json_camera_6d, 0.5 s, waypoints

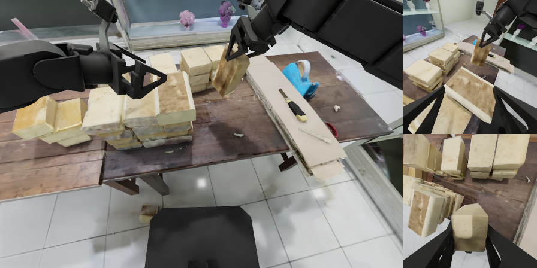R 96 -221 435, -46 27 85, 82 -25 52, 46. L -116 -146 349, 69 -25 68, 67 56 -48, 91. Base. Camera 545, 2 -51 -86
{"right": {"position": [0.096, -0.221, 0.435], "rotation": [-0.349, -0.931, 0.103, 0.816, -0.248, 0.522], "gripper": 0.046}, "left": {"position": [-0.116, -0.146, 0.349], "rotation": [0.261, -0.789, -0.556, 0.672, 0.562, -0.482], "gripper": 0.091}, "base": [0.000, 0.000, 0.000]}

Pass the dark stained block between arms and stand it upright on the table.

{"right": {"position": [0.096, -0.228, 0.504], "rotation": [-0.460, -0.886, 0.054, 0.826, -0.404, 0.394], "gripper": 0.044}, "left": {"position": [-0.187, -0.133, 0.363], "rotation": [0.216, -0.882, -0.419, 0.805, 0.404, -0.434], "gripper": 0.093}, "base": [0.000, 0.000, 0.000]}
